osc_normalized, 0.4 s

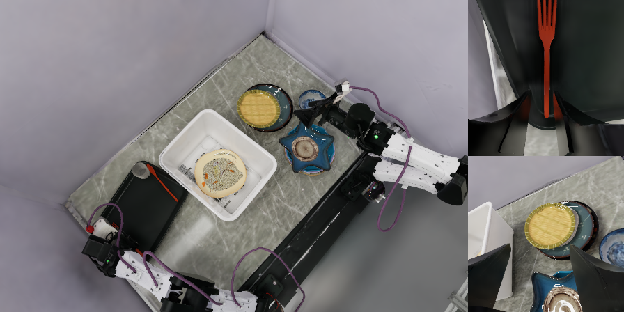R 326 -271 233, 98 -1 -19, -9 -91 -41, 86. L 470 494 41, 42 1 -91, 3 -100 0, 32. Camera 188 232 1119, 21 -22 -95, -72 -69 0

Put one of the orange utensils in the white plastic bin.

[0.000, 0.000, 0.000, 0.000, 0.000, 0.000, -1.00, -0.001, 0.002, 0.010, 0.000, 0.000, 0.000, 0.25]
